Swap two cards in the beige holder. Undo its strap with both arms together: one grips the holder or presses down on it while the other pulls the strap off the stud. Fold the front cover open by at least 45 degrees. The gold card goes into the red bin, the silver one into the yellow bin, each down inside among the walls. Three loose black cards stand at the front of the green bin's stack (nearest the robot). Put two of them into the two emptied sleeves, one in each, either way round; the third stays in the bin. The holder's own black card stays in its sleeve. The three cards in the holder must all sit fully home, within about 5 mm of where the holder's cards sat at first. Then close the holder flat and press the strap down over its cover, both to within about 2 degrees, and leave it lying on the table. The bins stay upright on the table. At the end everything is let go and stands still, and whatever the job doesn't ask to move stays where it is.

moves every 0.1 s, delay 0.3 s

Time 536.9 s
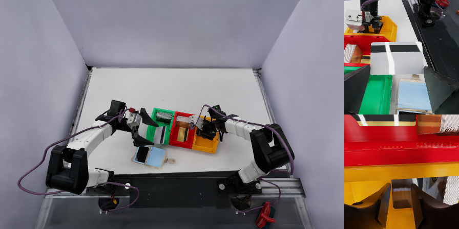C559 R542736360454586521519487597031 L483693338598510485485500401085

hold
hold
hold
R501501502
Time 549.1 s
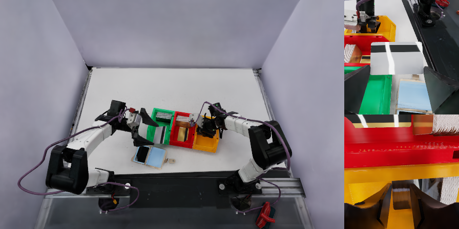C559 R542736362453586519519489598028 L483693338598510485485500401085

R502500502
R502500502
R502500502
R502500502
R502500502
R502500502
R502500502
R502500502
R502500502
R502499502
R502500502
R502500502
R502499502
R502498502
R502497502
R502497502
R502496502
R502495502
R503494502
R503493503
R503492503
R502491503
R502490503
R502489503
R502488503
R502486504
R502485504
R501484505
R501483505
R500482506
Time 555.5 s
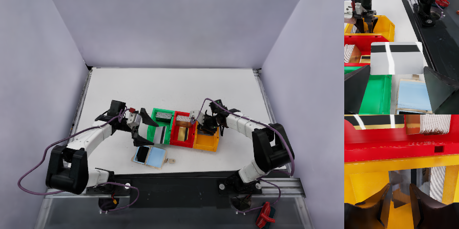C559 R543730364454586522519486597027 L483693338598510485485500401085

R501496497497499499500
R501497496497499499495
R502498496497499499495
R502499495496498499493
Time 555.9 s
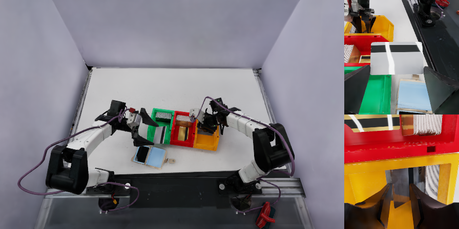C559 R543729366454586523520485597027 L483693338598510485485500401085

R502501493495498499500
R502502491495498499494
R502505488493498498500
R503507486492498498494
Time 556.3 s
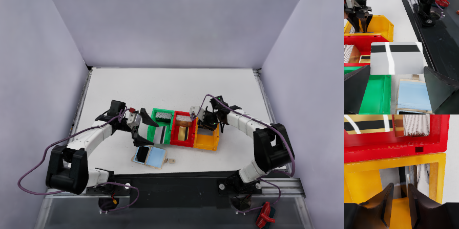C559 R543726369453585526521482596021 L483693338598510485485500401085

R503507487492498498500
R503508485492498498500
R503510483491498498500
R503511482491498498500
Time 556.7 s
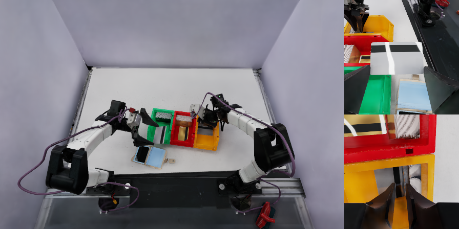C559 R543724371453584528521480596013 L483693338598510485485500401085

R503511482491498498500
R503510482491498498500
R502509483492498498500
R501506487494498499500
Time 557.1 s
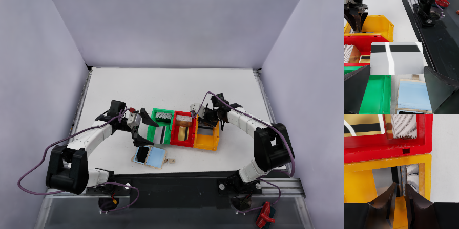C559 R543724371453584527521481596013 L483693338598510485485500401085

R500504491496498500500
R499502495
R498501497
R497500499
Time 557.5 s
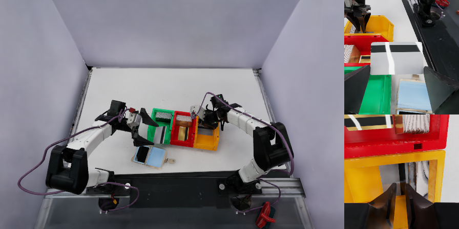C559 R544726368455587522519486597013 L483693338598510485485500401085

R497499500
R498499500
hold
hold
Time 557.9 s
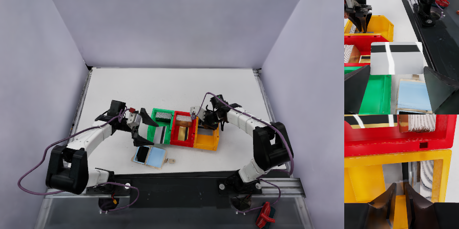C559 R544726367455587520518487597013 L483693338598510485485500401085

hold
hold
R502494498
R504488496
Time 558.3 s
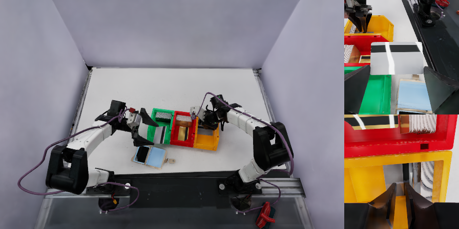C559 R544726367454587520518487598013 L483693338598510485485500401085

R507480492
R510471489
R510464488502501501507
R510463487502500501507
R507463481503499505510
R505462476503497509505
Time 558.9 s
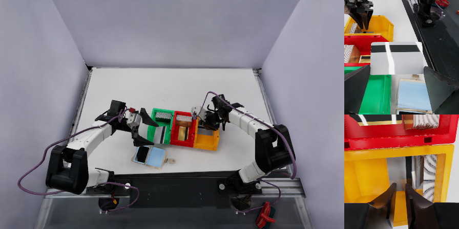C559 R545723365454587519518488598014 L483693338598510485485500401085

R501462473504496511508
R498465472504495513505
R495477474500498512500
R494488477495501511500
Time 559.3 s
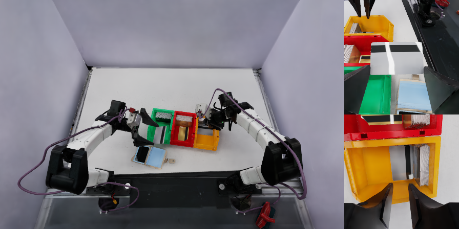C559 R547709361448582524519483597025 L483693338598510485485500401085

R494496480489507511500
R494500480483512513500
R494500481481516514500
R493499481480518515500
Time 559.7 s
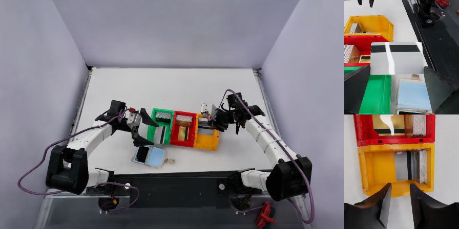C559 R546701356439575525519483597028 L483693338598510485485500401085

R491498480479519516500
R490497481479519516500
R489496483480520516500
R488496485481520516500
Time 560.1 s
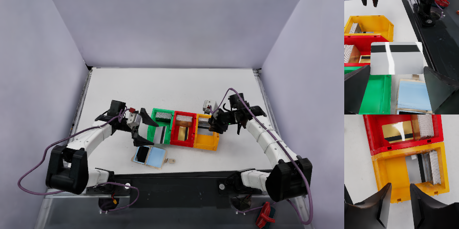C559 R544701352434571522534502594028 L483693338598510485485500401085

R488495487482520517500 L505502501
R488494488482520517500 L509504501
R488494490482520517500 L518507502
R487494490482520517500 L525508505
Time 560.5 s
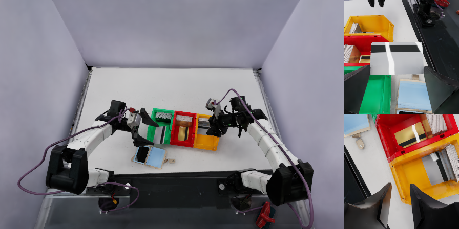C559 R541700348428566522549525584028 L483693339598510485485500401085

R487494491482520517500 L531507510503498500500
R488493491483520517500 L533505515504497500500
R488492492483520517500 L534507517503495500500
R488493493483520517500 L534507517503494500500
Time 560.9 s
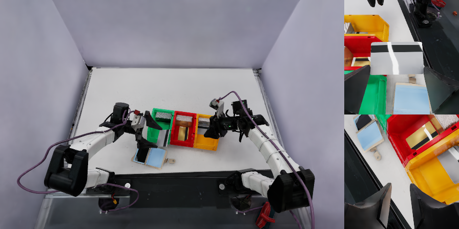C559 R538699344424560525558546568028 L489697336598509481481497402085

R488493493483520517500 L534508515503494499500
R488493494483520517500 L534509515503494499500
R488492494483520516500 L530507515503494499500
R487492494483519516500 L526504515504494498500
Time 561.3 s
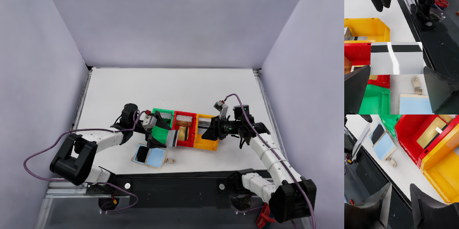C559 R536698341421554529561562550028 L498700338597510479480497402085

R487493494483519516500 L518497516505494497500
R488495495483520515500 L512492516506494497500
R489496498483522515500 L508490515506495497500
R490496500484522514500 L506490513506495497500
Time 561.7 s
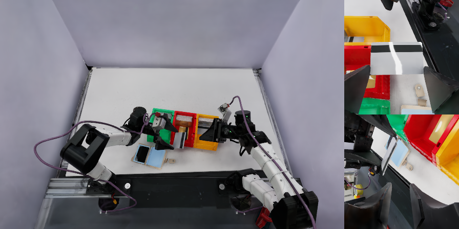C559 R533696338419548534557577527028 L506705338597511479480494402085

R490500505487520512500 L506491511505496498500
R490502509490516508500 L505492511504496498500
R492503512494513505500 L505493509504497498500
R494503514498510503500 L503495506503498499500
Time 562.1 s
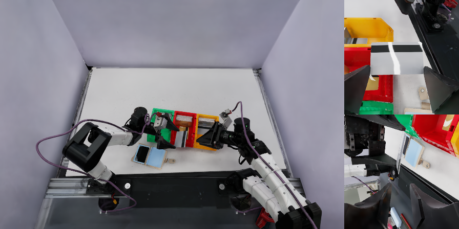C559 R529695333419543540547588502028 L507705339598511482482496402085

R495506514500508502500 L502498503
R495508514502506501500
R494508513502505500500
R494506512503505500500 L499502499
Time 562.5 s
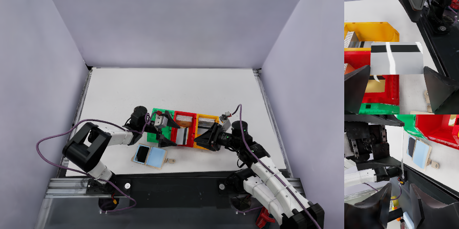C559 R527694334419541542543590494028 L508703342598510485485500401085

R496503510504504500500 L499501499
R498502509504504500500 L499501499
R500501508504504500500 L499501499
R500502508503504500500 L499501499
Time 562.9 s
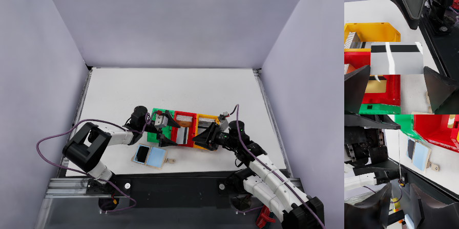C559 R525696335420542543543590492028 L508702342598510485485500401085

R500502507503504500500
R500502507503504500500
R500502506502503500500
R500501504
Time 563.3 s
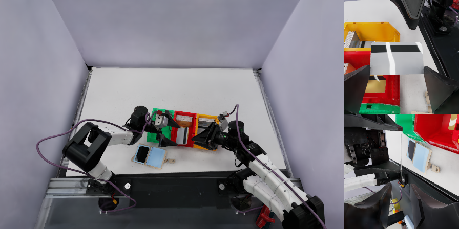C559 R525696336420541544543590493028 L508703342598510485485499401085

R500500502
hold
hold
hold
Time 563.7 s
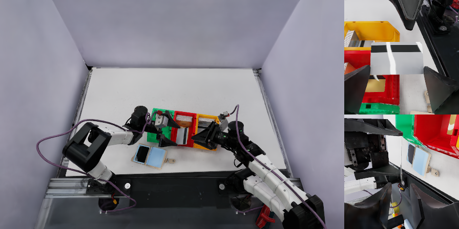C559 R525697337421540547543590494028 L508703342598511485485499401085

hold
R497503501
R493505503
R490507506500500500495
R489507508500501500495
R490504510501501501494
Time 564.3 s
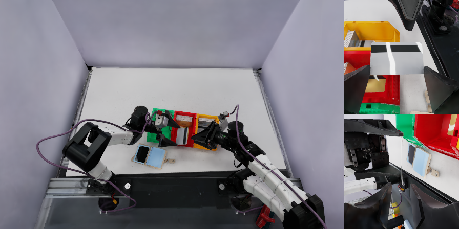C559 R524697337421540546542590494028 L508703342598511485485499401085

R490502510
R491501510503501501500
R491499508503501501500
R492499508503501501500
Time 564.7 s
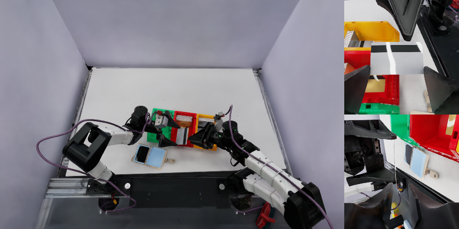C559 R521701339421543544544589491022 L508703342598510485485499401085

R492499508
R494499507
R494499506501501501495
R494499506501501501495
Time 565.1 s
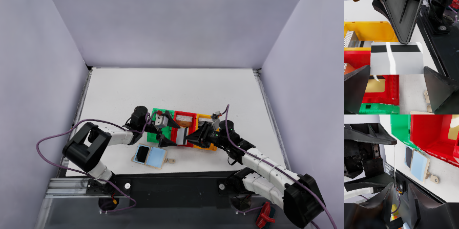C559 R518702341421542545544590492022 L508703342598510485485499401085

R495499506501501501495
R497498505
R499497504
R500498503
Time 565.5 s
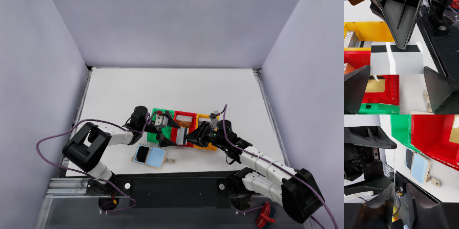C559 R516703342421542545543590492017 L508703342598510485485499401085

R500498502
R500498502
R500498502
R500498501
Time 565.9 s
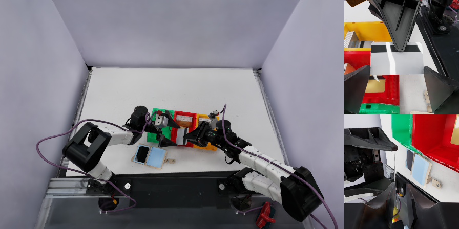C559 R516703342421542545543590492016 L508703342598510485485499401085

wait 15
R499498501
R499497501
R498497501
R498497501
R499498500
R498498499
R498499498
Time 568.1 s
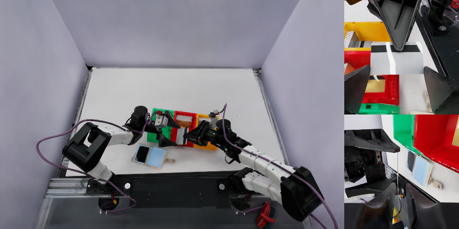C559 R516702343421541546543590493016 L508703342598510485485499401085

R499501498
R500502498
R500503498
R500503498
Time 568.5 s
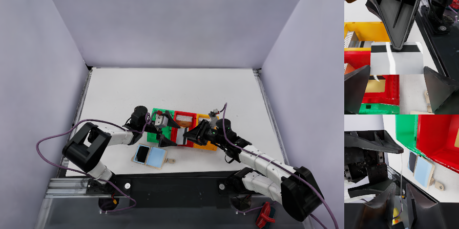C559 R515701343421540547542590494016 L508703342598510485485499401085

R500502498
R500502498
hold
hold
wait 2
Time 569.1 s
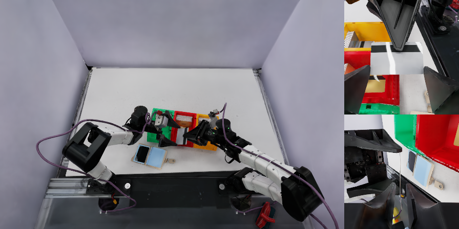C559 R515702343421541546543590493016 L508703342598510485485499401085

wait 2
R499499500
R499499500500500500495
R499498500500500500495
R500499501500500500494
R500499501500500500495
hold
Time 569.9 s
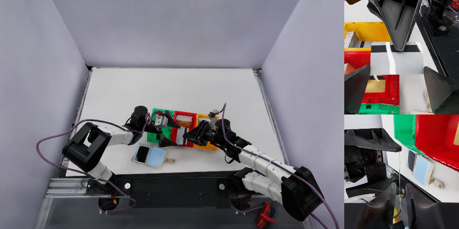C559 R515702342421541546543590493011 L508703342598510485485499401085

hold
hold
hold
hold
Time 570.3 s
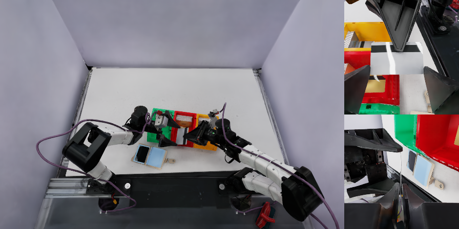C559 R515701343421541546543590493004 L508703342598510485485499401085

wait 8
R500500500500500500496
R500500500
hold
hold
hold
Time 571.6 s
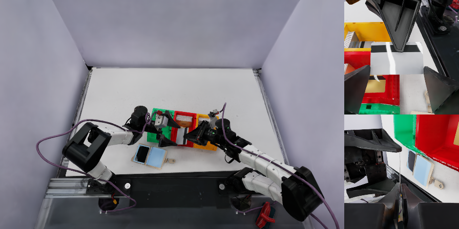C559 R515701343422542546543590492001 L508703342598510485485500401085

R500500500501500500506
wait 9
L500501499499500500514
L500501499500500500505
hold
R501502499
R501502499
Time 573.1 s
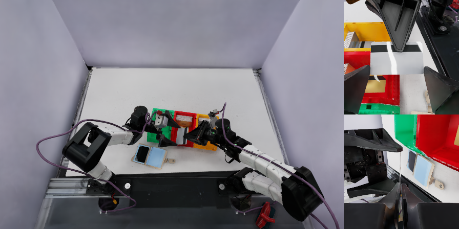C559 R515701343421541546543590493001 L508703342598510485485500401088

R501502499
R501503499
R501503499
R501503499
R501503499
R501502499 L496502500
R501502499 L491504501
R501502499 L488505501
R501502499 L485506500
R501502499 L481503500
R501502499 L479500498
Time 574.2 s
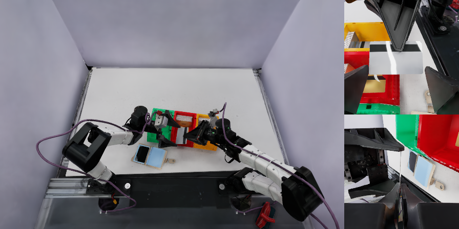C559 R515701343421541546543590494001 L507703342598510485485499401090

R501502500 L471492495
R501502500 L467489492
L472492490498502501500
L475497488496503501500
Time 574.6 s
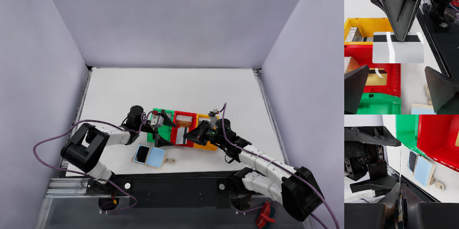C559 R515701343421541546543590494001 L502703343599510487486501401090

L477502487494504502500
L477503488493503502500
L479500489494503502500
L485499490495503501500
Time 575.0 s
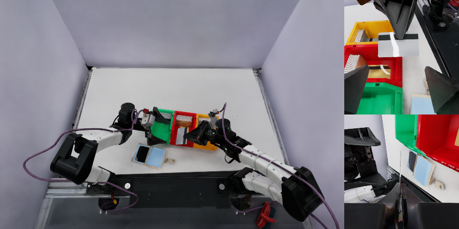C559 R515701343421541546543590493001 L495698343599509487487505401090

L488497492496503501500
L489496494497503500500
L489493495497502499500
L489492495498502499500
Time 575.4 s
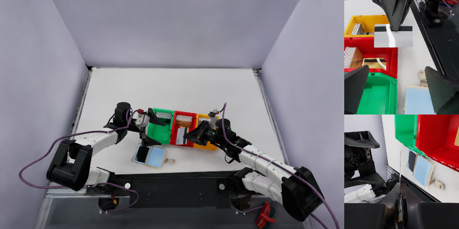C559 R515701343421541546543590493001 L490698341599511487486501401090

L489492494497502499500
L492492495498503499500
L494494495497502499500
L496496494497502498500
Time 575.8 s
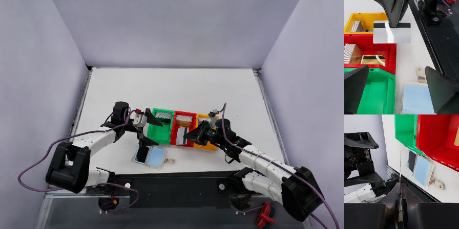C559 R515701343421541546543590493001 L487697341598511487486501401090

L497496494497502498500
L497496495497502498500
L498496495497502498500
L498496496497502498500
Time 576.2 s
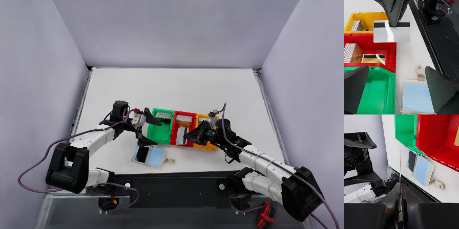C559 R515701343421541546543590493001 L486697341598512486486501401090

L499496498
L500496499
L500497500
hold
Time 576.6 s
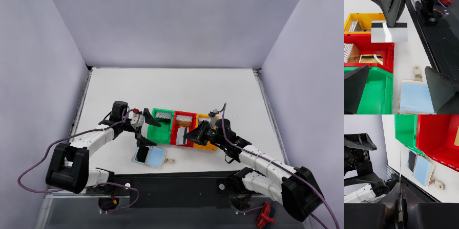C559 R515701343421541546543590493001 L485697340598510485485499401090

hold
hold
hold
R504495497
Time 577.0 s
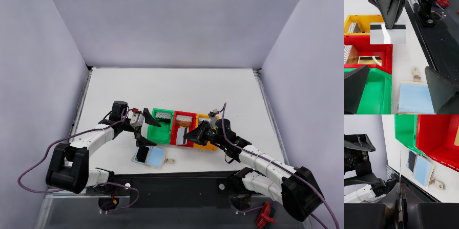C559 R515701343421541546543590493001 L485696339598509484484499401090

R508491495
R515486493500500499500
R519482493500500499500
R522486499499499492500
R521490505497498485500
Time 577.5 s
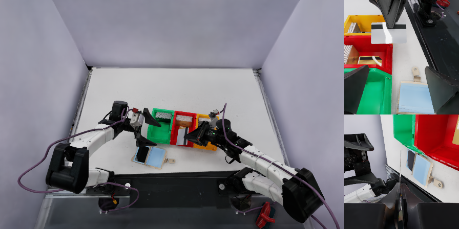C559 R517701342422542547544590492001 L485696339598509484484499401090

R523494511496497479500
R526501512495497476500
R530508512494497473500
R532510512494498472500
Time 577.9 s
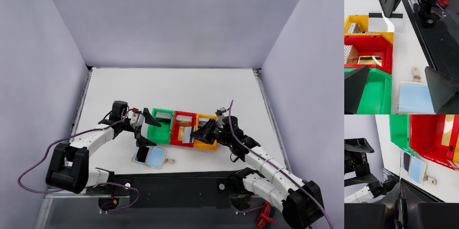C559 R524697345428550549553584491001 L485696339598509484484499401090

R533508513495498471500
R533507513496499472500
R527505508497499478500
R525504507497500481500
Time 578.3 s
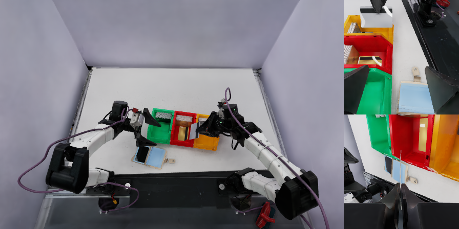C559 R531700351443569544572568487001 L485696339598509484484499401090

R522502506498500483500
R520499509498501485500
R518497509499501487500
R514496507499501490500
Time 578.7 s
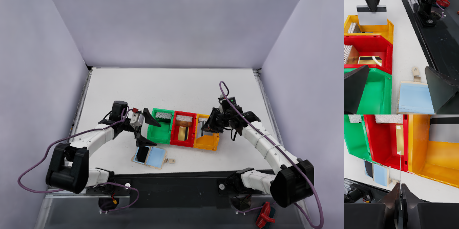C559 R538702353457581540584552486001 L485696339598509484484499401090

R513496506500501491500
R512495506500501492500
R512495507500501491500
R512495508500501491500
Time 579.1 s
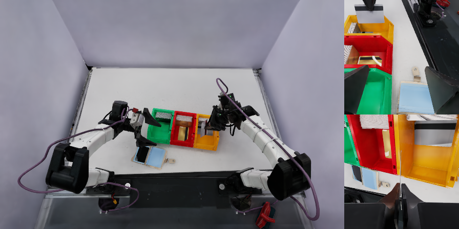C559 R541703355466586538589543485001 L485696339598509484484499401090

R511495507500501492500
R508494505500501495500
R506493503501501497500
R505493503
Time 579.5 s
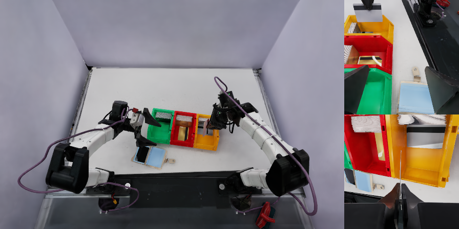C559 R544704357472588537592536485001 L485696339598509484484499401090

R504492503
R503492503
R502493502
R501495501
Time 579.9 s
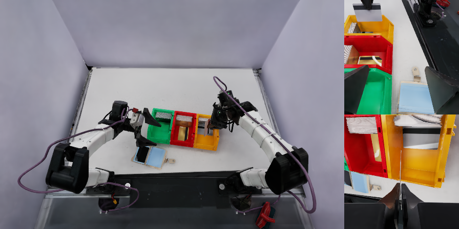C559 R544704357473589537593534485001 L485696339598509484484499401090

R501498500
hold
hold
hold
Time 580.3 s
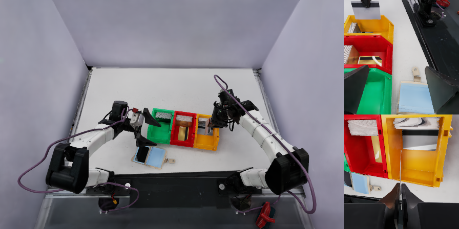C559 R545703358474589538593533485001 L485696339598509484484499401090

R500505501
R500511501
R500522502
R500533503
R500540503
R499540506
R498530507
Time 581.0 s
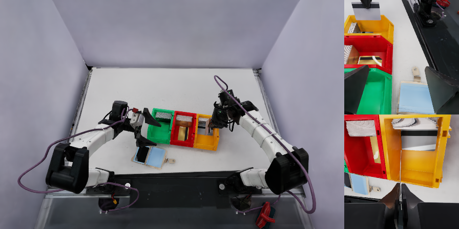C559 R545705358475589538593533484001 L485696339598509484484499401090

R497525507
R497522506
R498523504
R499525502
